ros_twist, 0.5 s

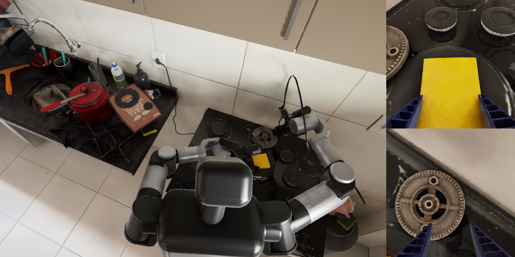R 528 -375 76, 45 13 -88, 28 -96 0, 52. L 384 -266 12, 13 -80 -59, -99 -16 0, 72. Camera -165 38 1162, 54 4 -84, 5 -100 -1

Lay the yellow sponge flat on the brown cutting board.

right_twist: {linear: {x: 0.000, y: 0.000, z: 0.000}, angular: {x: 0.00, y: 0.00, z: 0.00}}
right_gripper: {position: 0.052}
left_twist: {linear: {x: 0.000, y: 0.000, z: 0.084}, angular: {x: -0.01, y: 0.00, z: -0.01}}
left_gripper: {position: 0.068}
